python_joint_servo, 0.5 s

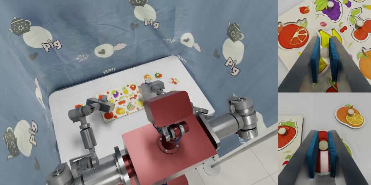R joints 129 -96 33 79 -9 -81 -120, 518 -161 49, 72 -1 -70, -2 -100 -1, 12. L joints 51 98 91 79 -15 -86 -147, 480 115 48, 47 -40 -79, -64 -77 1, 11. Camera -124 166 1116, 48 -21 -85, -38 -92 2
right.servo_j([2.247, -1.678, 0.576, 1.375, -0.166, -1.405, -2.099])
right.gripper.move(0.012)
left.servo_j([0.898, 1.712, 1.580, 1.374, -0.268, -1.505, -2.567])
left.gripper.move(0.011)

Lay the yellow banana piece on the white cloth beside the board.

right.servo_j([2.249, -1.683, 0.559, 1.386, -0.155, -1.406, -2.118])
right.gripper.move(0.000)
left.servo_j([0.915, 1.700, 1.566, 1.435, -0.259, -1.538, -2.592])
left.gripper.move(0.000)
